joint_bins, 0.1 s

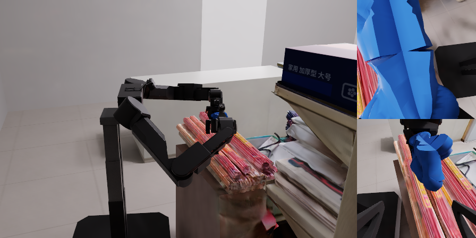R joints -50 41 34 -91 -94 50 70, 539 -132 -84, 3 88 -47, 100 -5 -2, 99. L joints 76 -31 -71 85 88 -46 -68, 555 35 -124, -8 -60 -80, -99 13 0, 39. Torso joints 100. Base. Camera 211 -1619 516, 8 94 -34, 100 -9 0

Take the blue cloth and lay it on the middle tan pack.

122 123 133 137 122 135 134 252 128 128 128 128 128 128 128 0 128 128 128 128
